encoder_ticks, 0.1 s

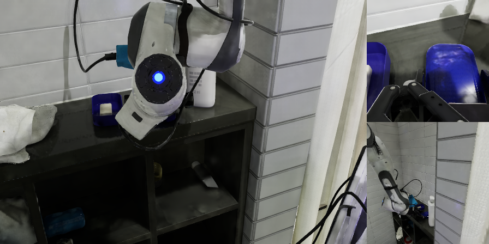R joints -4 33 -13 -130 -131 143 -10, 524 -257 305, 47 -68 -57, -82 -57 0, 75. Camera 73 412 738, 43 -75 -51, -87 -50 0
2004,2426,1904,571,561,3676,1933,75

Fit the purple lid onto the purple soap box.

2002,2423,1903,568,562,3682,1929,34
